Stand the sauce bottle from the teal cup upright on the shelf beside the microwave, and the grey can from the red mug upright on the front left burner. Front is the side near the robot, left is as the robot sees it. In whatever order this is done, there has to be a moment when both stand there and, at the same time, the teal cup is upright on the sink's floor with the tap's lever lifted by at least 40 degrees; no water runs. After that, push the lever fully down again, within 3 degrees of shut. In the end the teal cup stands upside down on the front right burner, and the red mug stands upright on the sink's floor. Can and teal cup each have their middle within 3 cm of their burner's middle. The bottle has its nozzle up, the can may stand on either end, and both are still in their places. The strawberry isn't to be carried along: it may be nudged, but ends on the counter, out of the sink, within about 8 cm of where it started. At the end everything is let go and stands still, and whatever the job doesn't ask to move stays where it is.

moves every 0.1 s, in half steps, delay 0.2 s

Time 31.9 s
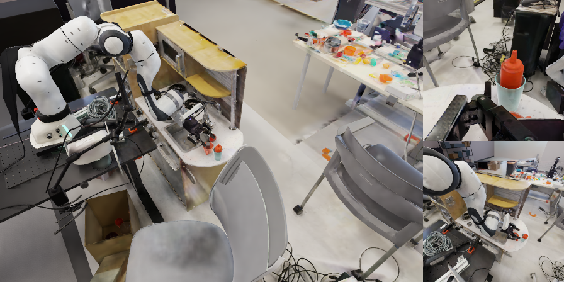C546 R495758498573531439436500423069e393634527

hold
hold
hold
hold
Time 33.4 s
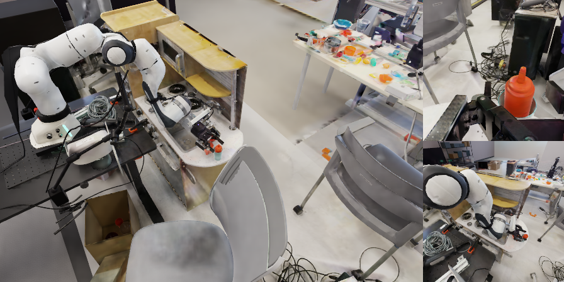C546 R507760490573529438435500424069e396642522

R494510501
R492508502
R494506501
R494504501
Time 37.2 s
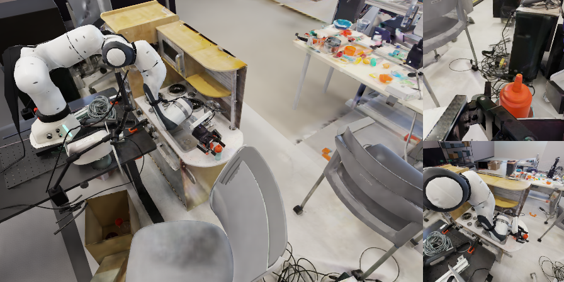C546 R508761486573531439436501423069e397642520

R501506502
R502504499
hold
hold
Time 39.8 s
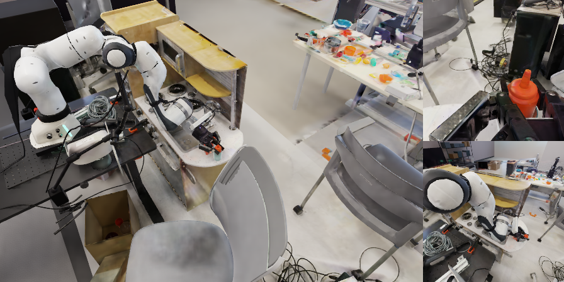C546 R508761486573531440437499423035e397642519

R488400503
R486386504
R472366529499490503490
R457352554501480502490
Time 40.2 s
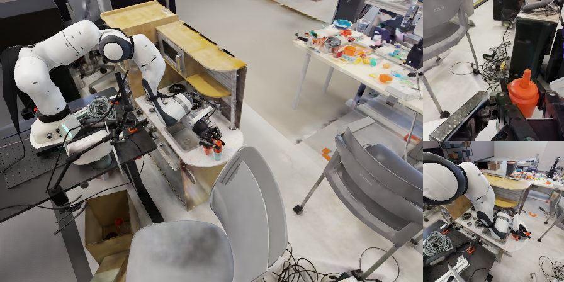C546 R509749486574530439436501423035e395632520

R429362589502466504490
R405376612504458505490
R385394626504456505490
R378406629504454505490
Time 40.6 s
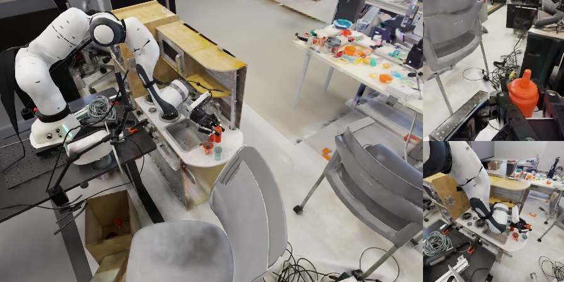C546 R506730497583528451449499414035e388615523

R380408630506456504490
R386406629505456502490
R395402628504460500490
R401400631504460498490
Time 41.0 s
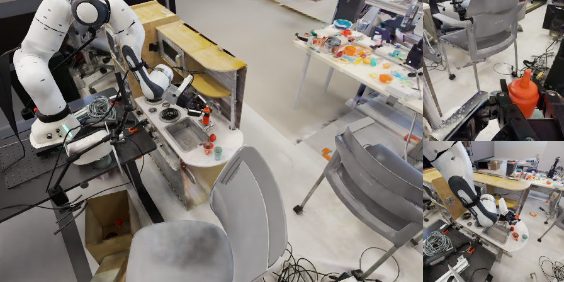C546 R491720519591531474473498404035e376598525

R405398636504462498490
R408398637504462498490
R424400638504462498490
R438402640502460499490
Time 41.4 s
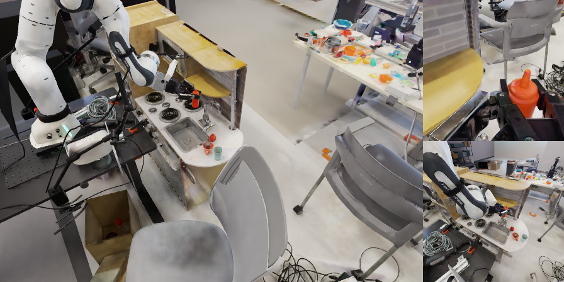C546 R478708541595531494494499400035e364587524

R504432607500472500490
R566462575499482503490
R596490539499492503490
R606512523
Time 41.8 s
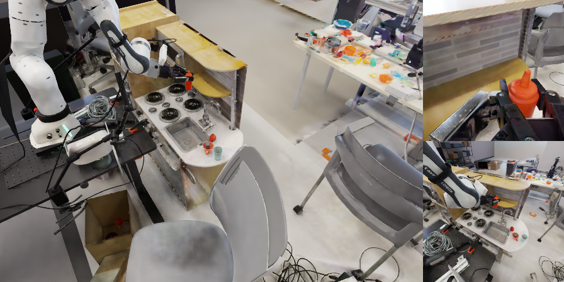C546 R474696559595529511511501401035e358581522

R588536513
R569550514
R545550516
R530542517
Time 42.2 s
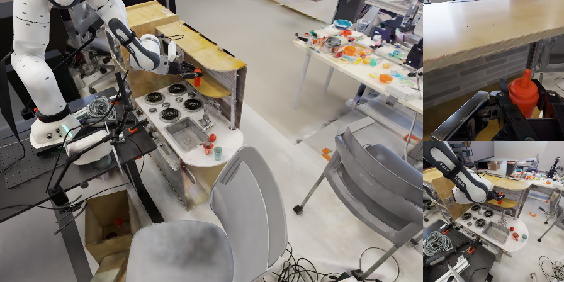C546 R485696560595529511512499401035e362585523

R522528514
R518514509
R517508507
R516504506
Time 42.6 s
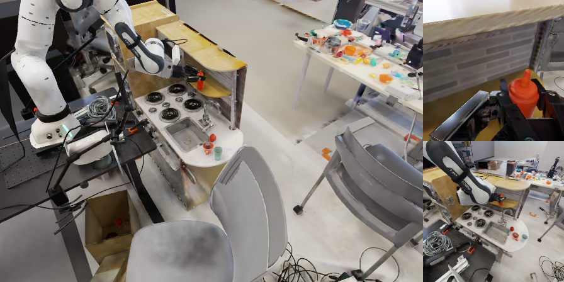C546 R487701561595530511513498401035e365588526

R514506507
R514506507
R512506506
R509508505
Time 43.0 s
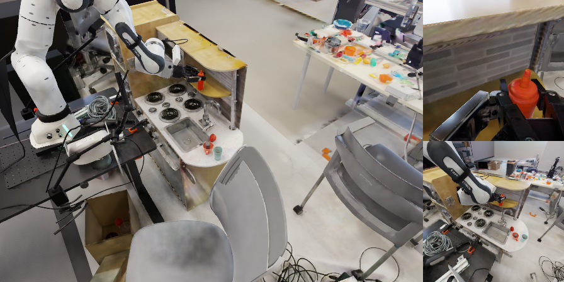C546 R488701562595530512512499401035e366589526

R506506504
R504504503
hold
hold
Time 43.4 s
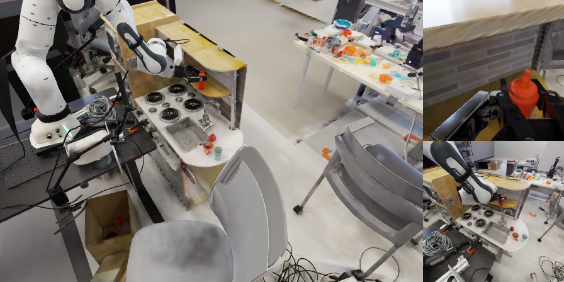C546 R490701562594531512512500401035e367590526

R497502499
R496502497
R496502497
R496502497
R496502497
R496502497
R496502497
R496502497
R496502497
R496502497
R496502497
R496502497
R496502497
R496502497500500500540
R496500497500500500540
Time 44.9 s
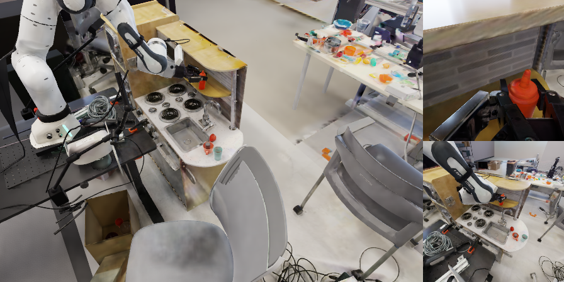C546 R490701562594531512513500401035e367590526

R496502497500500500540
R497498499500500500534
R504490505499500498523
R507486506501500497511
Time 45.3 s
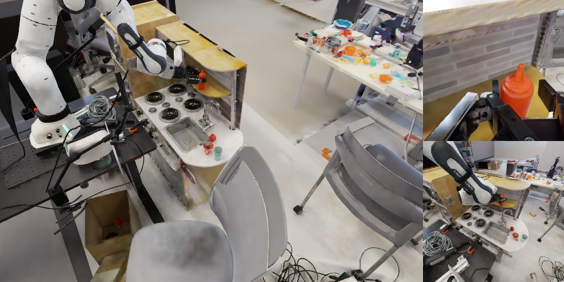C546 R488703561594532512512500401065e367590526

R507486506
R507486506
R507488506
R504490505
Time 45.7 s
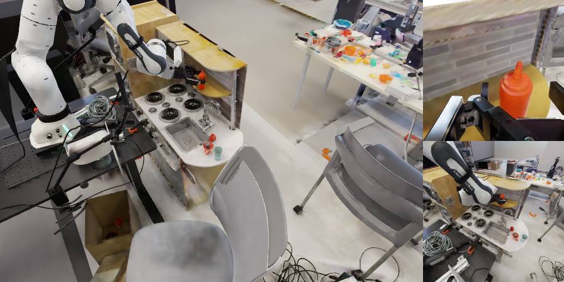C546 R489703562594532512512500401076e367590526

R502494504
hold
hold
R477498493
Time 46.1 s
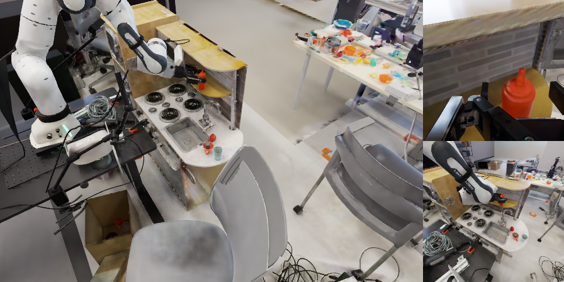C546 R489702562594531512513501401076e367590526

R457496489
R431494484
R406490480
R404496461520518508500
R410504441540536519500
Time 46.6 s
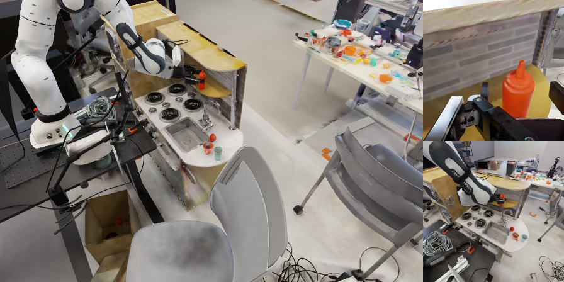C546 R486703562594531512513500401076e366588526

R443514423559556525500
R471524416569566529500
R497536415575574531500
R513542416578578529500
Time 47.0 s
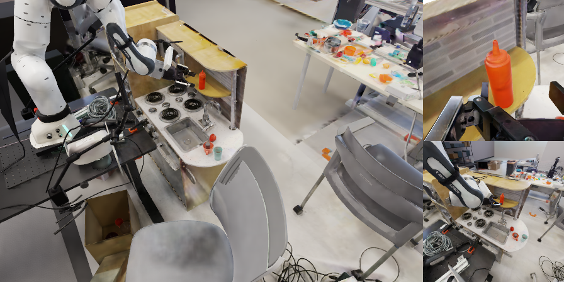C546 R476705554592539501491524403076e362584522

R522546421578582525500
R525552426580584519500
R525562431580586515500
R526572433580588511500
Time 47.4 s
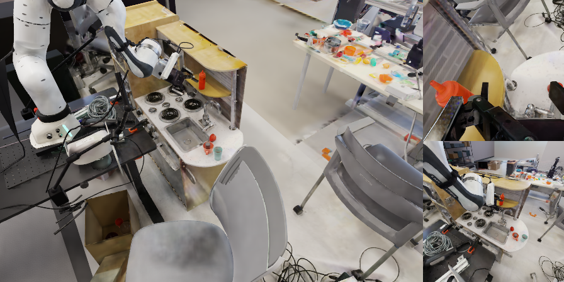C546 R477708540583553482451554432076e365584518

R527580436579590507500
R530584437579592502500
R531586439578596496500
R533588440576598493500
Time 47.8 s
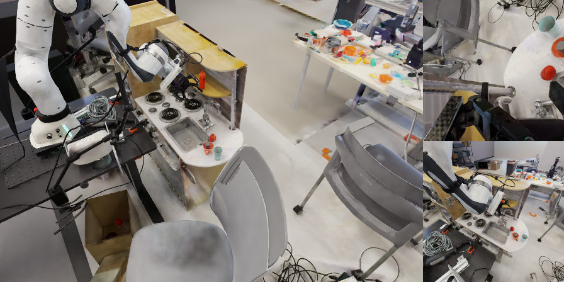C546 R480715529570565471430569486076e370587515

R534590442575600486500
R536592445574600483500
R539594446572600479500
R540596448568602476500
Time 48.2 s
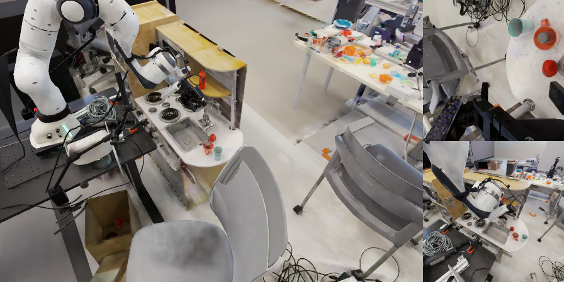C546 R483724519559572464439569539076e376592512

R542600449566602471500
R543602451563602470500
R545606454561602465500
R547606454560602463500
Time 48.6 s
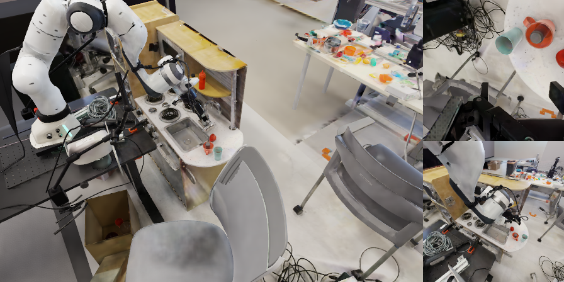C546 R488736508549578461488551585076e385602509

R547606455555598463500
R547604455553594462500
R542590462542578467500
R538578469535566472500
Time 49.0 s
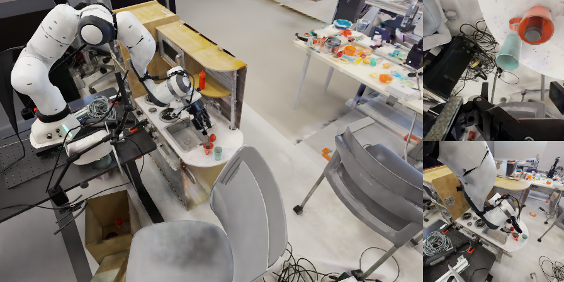C546 R493748501544580459541522588076e391612507

R530560479525546479500
R524544486519534484500
R516532492511520490500
R510524498506512495500
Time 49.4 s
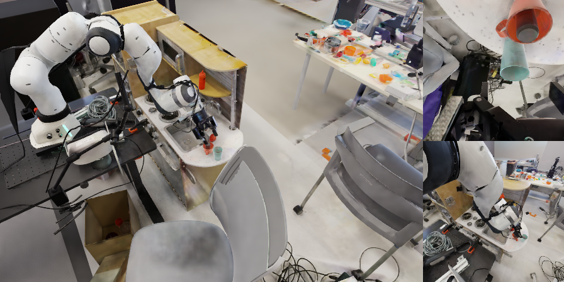C546 R497756497542581459566504575076e395620506

R506520499505506497500
R504518498
R504520498
R503520496
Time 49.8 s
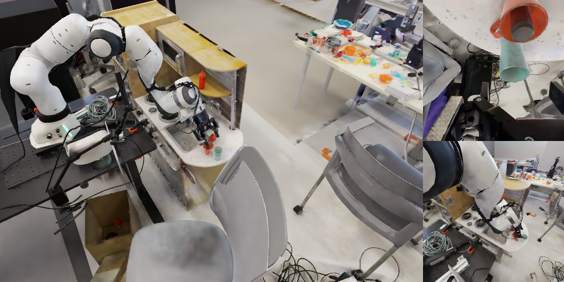C546 R497756497543580459569501572076e396621506

R504518498
R504514500
R504508503
R502502504
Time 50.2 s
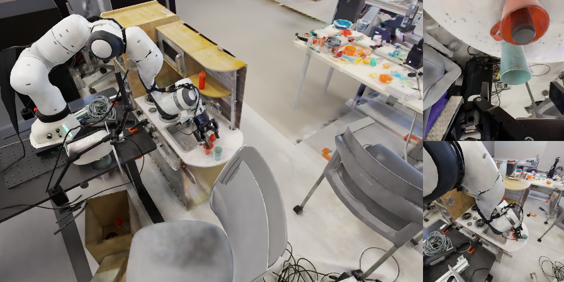C546 R498758496542581459570500572076e396623506

R499496503
R498494501
R497494499
R496496497
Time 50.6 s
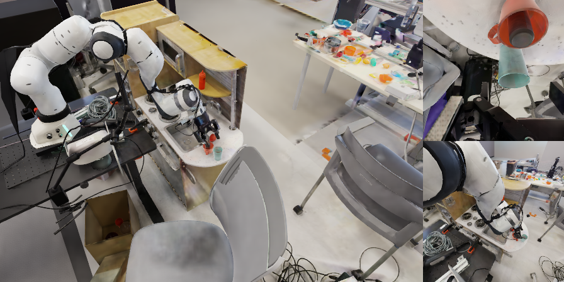C546 R498759497542581459570500572076e396624507

R496496497
R497496499
R497496499
R497496499
R497496499
R497496499
R497496499
R497496499
R497496499
R497496499
R496498500
R496498500
R495500498
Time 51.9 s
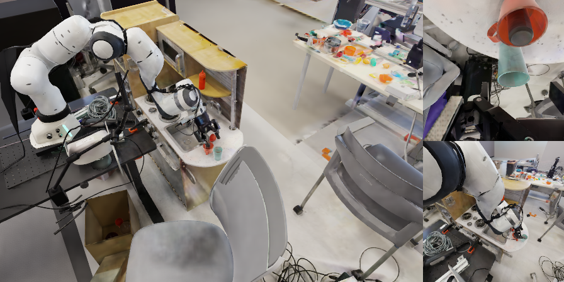C546 R499759496543581459570499572076e396624507

R495500498
R510508493
R524514486
R534528479
R544542477
R547554478
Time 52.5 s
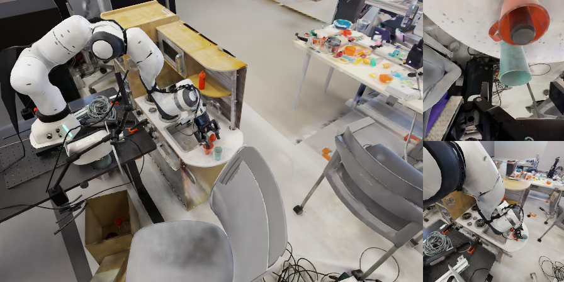C546 R499759495542581459571499570076e397625506

R548564484
R544564490498494501500
R540560496500492500500
R538550500500492500500
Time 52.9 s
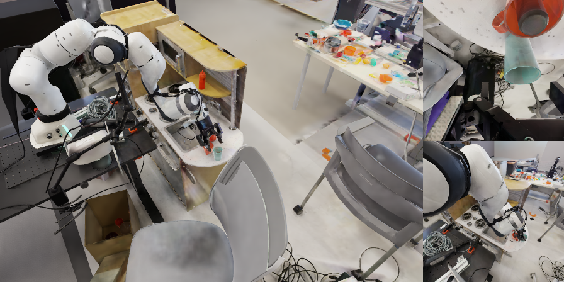C546 R502762491541581458571500570076e398628504

R534542502500494500500
R521532503
R510526506
R506524508
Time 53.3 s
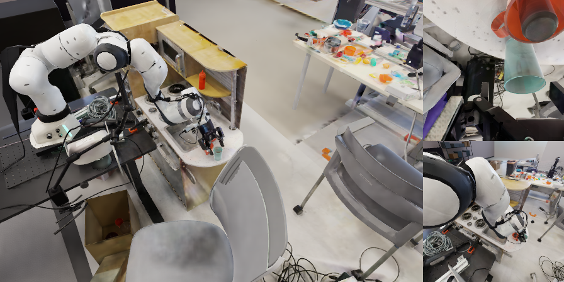C546 R504766489541581458571500571076e399633503

R508522507
R507522506
R507522506
R507522506
R507520506
R509518505
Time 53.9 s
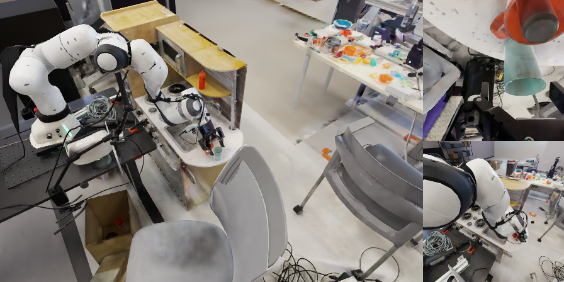C546 R504767489541581459571500571076e399634503

R512512503
R514506502
R512502501
R506498499
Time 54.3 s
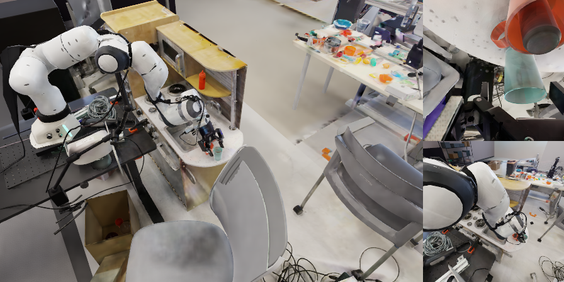C546 R504769490541581459570500571076e400636503

R504498498
R499496498
R499498498
R496498497
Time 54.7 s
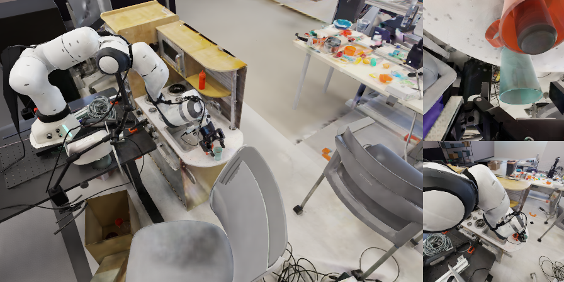C546 R505770490542581459569500572076e400637503

R496498497
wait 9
R497498499500500500460
R497498499500500500460
R497498499500500500460
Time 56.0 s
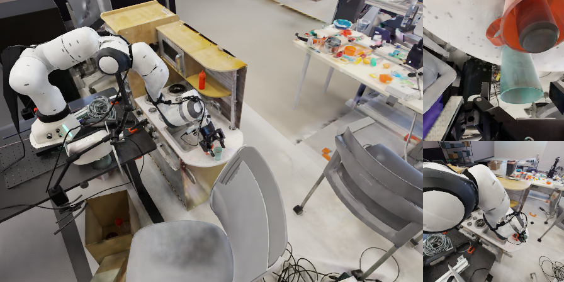C546 R505770490542581459569500572076e400637503

R497498499500500500460
R497498499500500500460
R497498499500500500460
R497498499500500500460
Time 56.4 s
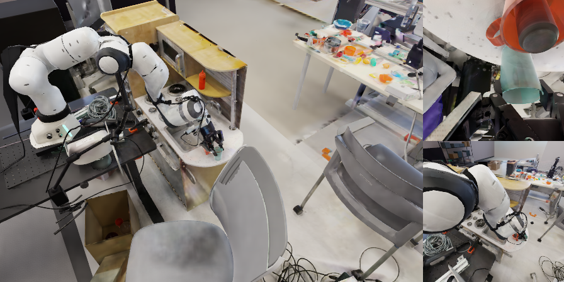C546 R505769490543581459569500573048e400637503

hold
hold
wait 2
R494484501
R489468501
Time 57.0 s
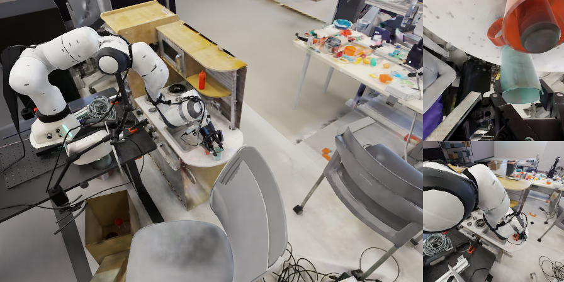C546 R505769490542581459569500573048e400636503

R492438502
R494412501
R485384514500504500490
R470366525
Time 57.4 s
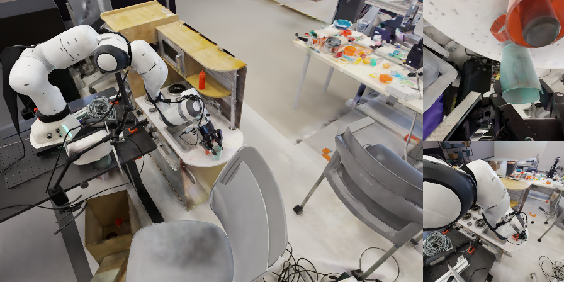C546 R504764490543581460569500573048e398631503

R431398559499510503490
R395434587497514504490
R367476607495522504490
R358502616495524504490
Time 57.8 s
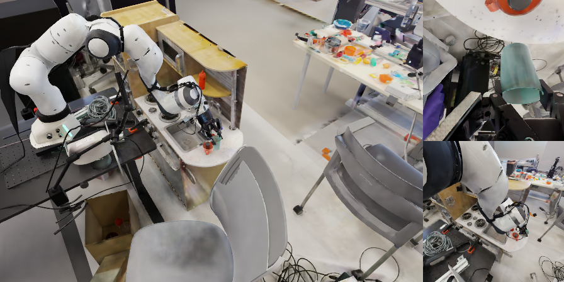C546 R501750494544581461569498572048e395619505

R363526612495524503490
R370540604496524502490
R401580576498520501490
R430614553498518501490
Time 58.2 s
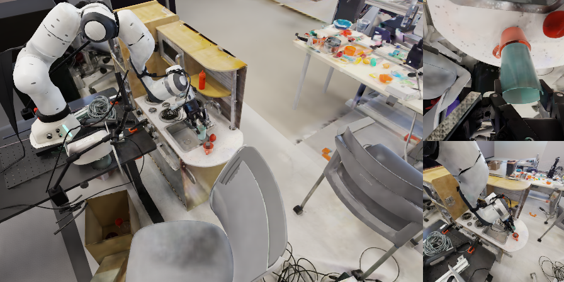C546 R481751512539581457575499566048e389610516

R468640526498512501490
R497662508498510501490
R520648504497506499490
R534628506
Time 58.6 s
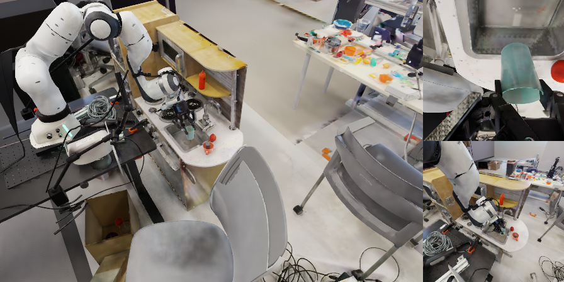C546 R466766519534582454580501560048e388616524

R538600511
R537576513
R536556514
R531544514
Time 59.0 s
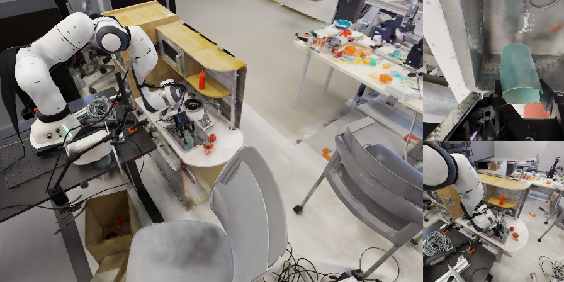C546 R466781519533581452580502559048e392628526

R528534511
R525528510
R522524509
R522522509
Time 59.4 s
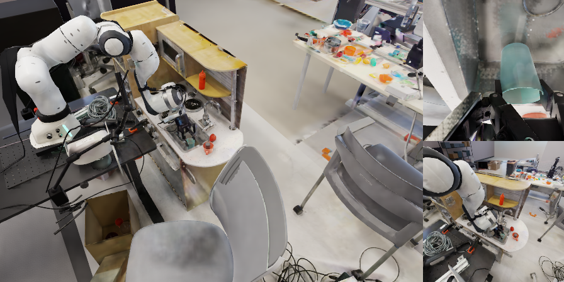C546 R467784519533581452580502560048e393632526

R522522509
R520520510
R518516509
R512508507
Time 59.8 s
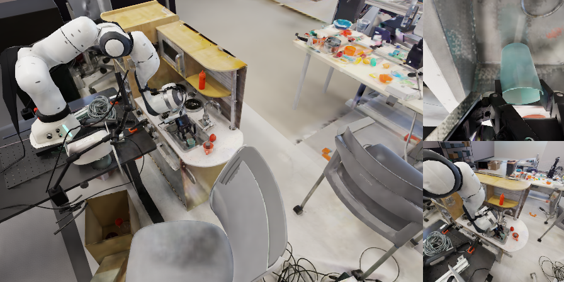C546 R468785519534581453580501560048e393634526

R506502504
hold
R496502502
R494502501
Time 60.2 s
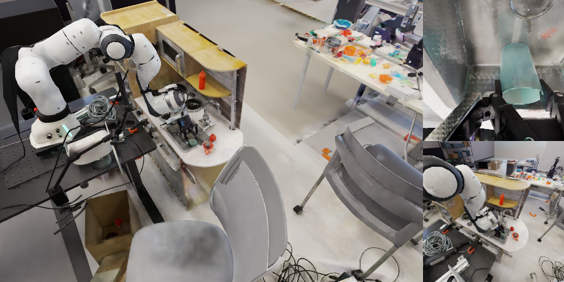C546 R471786520535581453581500559048e394636527

R494502501
R494502501498500501521
R494502501498500501521
R496502500498500501521
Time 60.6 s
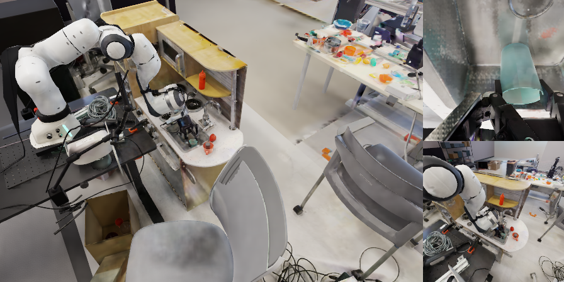C546 R471786520535581453581500559048e393636527

R496502500500500500516
R502494499
R508490498
R508488498
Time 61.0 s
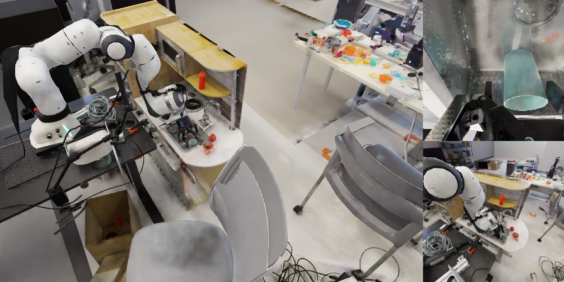C546 R469788520534581452581501559068e393637527

R505488497
R501490497
R499492498
R498492501
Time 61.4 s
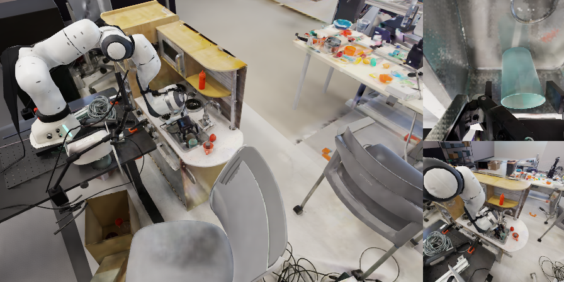C546 R470787520535581452581500559068e393637527

R498492501
R486482504
R473474508
R465456519
R457440527
R467410524502496504500
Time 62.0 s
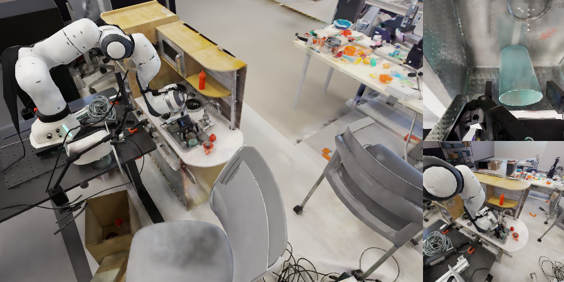C546 R470786521535581453581499559068e393634528

R478388515503496507500
R515378480508492512500
R545380450513488518500
R566404424517484521500
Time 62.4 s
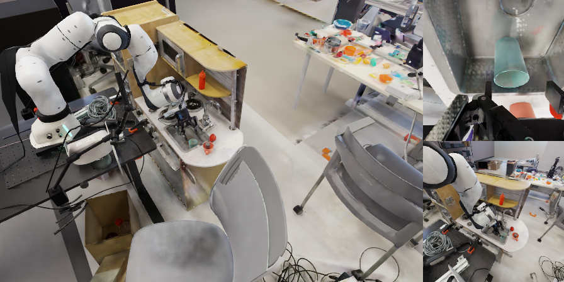C546 R470773525537581455580498560068e391625526

R575428411517482523500
R564460421516482519500
R552484442512484516500
R539500470507486510500
